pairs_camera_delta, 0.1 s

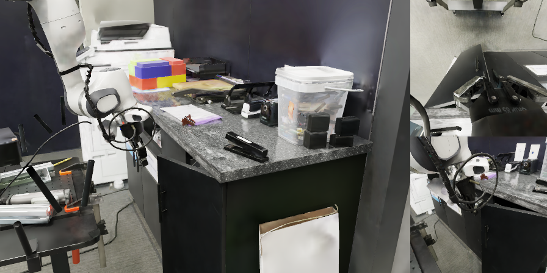R -217 87 1312, 23 87 44, -41 -32 85, 18. Camera 579, 0 -94 -34

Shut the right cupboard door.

position x=+18 y=+15 z=-34 rotation rx=-0.7 ry=+0.7 rz=-1.8 grip=+1
